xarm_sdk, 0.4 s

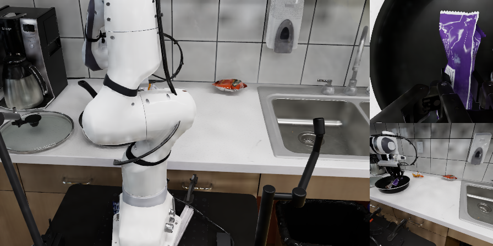R 466 143 257, -1 0 -100, -28 96 0, 26. Camera -715 -143 950, 85 5 -52, 7 -100 1
arm.set_servo_cartesian([465.7, 143.4, 257.2, 179.9, -0.5, -163.9])
arm.set_gripper_position(257)

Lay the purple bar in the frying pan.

arm.set_servo_cartesian([462.4, 146.4, 211.0, 180.1, -0.3, -163.7])
arm.set_gripper_position(5)
